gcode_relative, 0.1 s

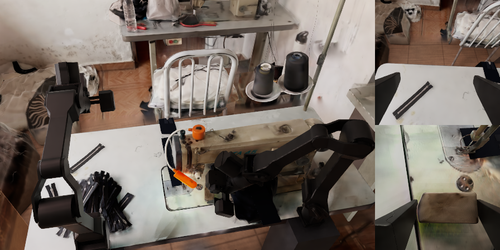R 134 -34 22, 29 53 -80, 95 -21 21, 63. L 354 323 280, 75 -3 -66, -2 -100 2, 86. Camera -409 143 895, 70 -13 -70, -18 -98 0

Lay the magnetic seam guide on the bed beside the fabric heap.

T1 G91 G1 X-0.1 Y-0.4 Z0.0 A0.0 B0.0 C0.0 S22.0
